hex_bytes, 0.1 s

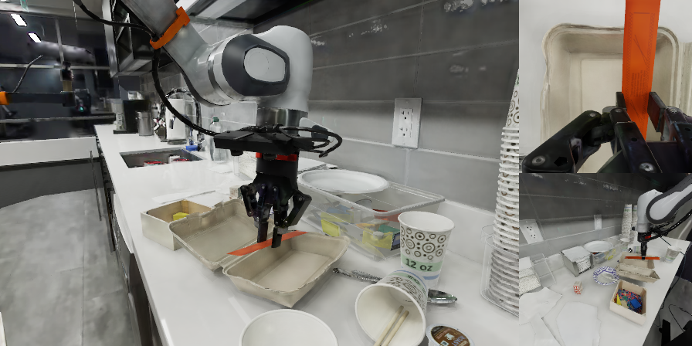R 13 242 513, -12 98 -16, -80 0 60, 27. Camera 330, 0 23 97, 100 2 0

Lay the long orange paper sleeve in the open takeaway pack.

7F47F984D800800800FFF
